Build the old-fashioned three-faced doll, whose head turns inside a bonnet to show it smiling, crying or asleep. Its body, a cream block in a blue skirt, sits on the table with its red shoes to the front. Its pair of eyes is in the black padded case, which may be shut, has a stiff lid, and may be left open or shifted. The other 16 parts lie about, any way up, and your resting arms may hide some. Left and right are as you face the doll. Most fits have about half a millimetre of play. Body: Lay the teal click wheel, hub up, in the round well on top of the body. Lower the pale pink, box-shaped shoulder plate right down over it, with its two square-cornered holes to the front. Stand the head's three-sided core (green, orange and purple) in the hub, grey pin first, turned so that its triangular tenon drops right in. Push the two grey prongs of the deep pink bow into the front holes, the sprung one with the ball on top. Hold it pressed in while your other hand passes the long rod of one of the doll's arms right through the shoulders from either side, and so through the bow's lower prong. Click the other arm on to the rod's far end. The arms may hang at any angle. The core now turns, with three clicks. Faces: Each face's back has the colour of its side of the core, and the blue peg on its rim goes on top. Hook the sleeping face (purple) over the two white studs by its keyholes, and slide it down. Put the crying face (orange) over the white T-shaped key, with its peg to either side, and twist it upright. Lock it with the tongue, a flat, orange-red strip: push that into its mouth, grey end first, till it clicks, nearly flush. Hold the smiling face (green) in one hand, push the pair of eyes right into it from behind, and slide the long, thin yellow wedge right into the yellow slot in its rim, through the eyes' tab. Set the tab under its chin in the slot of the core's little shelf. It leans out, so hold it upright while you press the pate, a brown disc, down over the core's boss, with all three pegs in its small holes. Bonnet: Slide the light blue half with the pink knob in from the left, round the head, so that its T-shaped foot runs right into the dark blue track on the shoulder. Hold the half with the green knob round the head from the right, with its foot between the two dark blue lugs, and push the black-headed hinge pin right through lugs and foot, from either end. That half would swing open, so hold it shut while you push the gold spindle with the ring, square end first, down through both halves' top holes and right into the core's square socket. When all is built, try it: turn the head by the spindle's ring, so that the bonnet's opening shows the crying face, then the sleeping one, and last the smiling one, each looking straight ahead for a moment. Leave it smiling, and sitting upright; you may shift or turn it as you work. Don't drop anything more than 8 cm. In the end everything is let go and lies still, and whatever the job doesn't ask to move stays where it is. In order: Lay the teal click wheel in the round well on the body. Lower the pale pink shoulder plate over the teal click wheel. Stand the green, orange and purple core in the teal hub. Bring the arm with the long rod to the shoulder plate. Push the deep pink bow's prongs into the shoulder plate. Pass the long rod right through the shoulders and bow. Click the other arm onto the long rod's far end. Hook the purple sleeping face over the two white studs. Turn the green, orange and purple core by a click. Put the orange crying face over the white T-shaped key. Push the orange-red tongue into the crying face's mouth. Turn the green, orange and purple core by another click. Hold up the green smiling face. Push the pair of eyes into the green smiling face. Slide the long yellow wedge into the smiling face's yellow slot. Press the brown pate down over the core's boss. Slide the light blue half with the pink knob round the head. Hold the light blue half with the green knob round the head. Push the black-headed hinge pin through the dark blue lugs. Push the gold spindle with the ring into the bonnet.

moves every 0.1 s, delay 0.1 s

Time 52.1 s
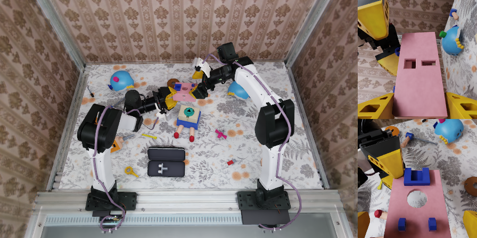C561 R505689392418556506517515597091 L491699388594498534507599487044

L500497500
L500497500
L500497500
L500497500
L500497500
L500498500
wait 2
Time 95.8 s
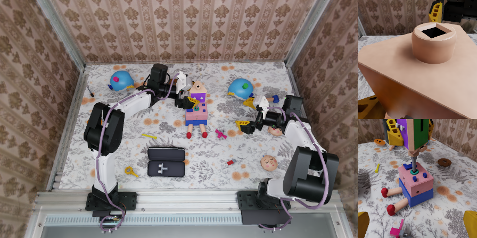C561 R553696363414528542544500590092 L514694383596526501501500400062

L502501501
L501501500
L500501498
L497501500
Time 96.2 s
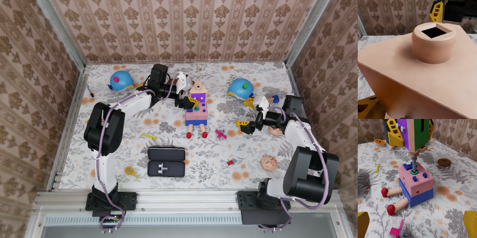C561 R553696363414528542544500590092 L514695384596526501502500400062

L495500502
L495498502
L497499502
L499499501
L499502501
L498504502
L498504502
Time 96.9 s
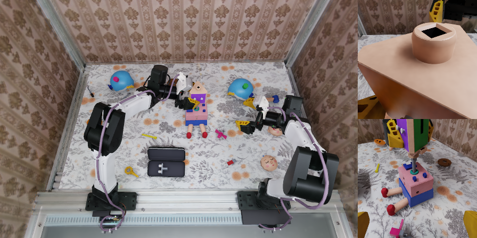C561 R553696363414528542544500590092 L514695383596526502502500400062

L498504502
L498503502
L498503502
L498503502
L498503501
L499503501
L500503500
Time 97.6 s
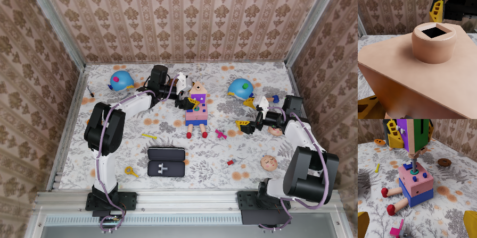C561 R553696363414528542544500590092 L514696383597526502502500400062

L500503500
L500503500
L499503501
L499503501
L500503501
L500503500
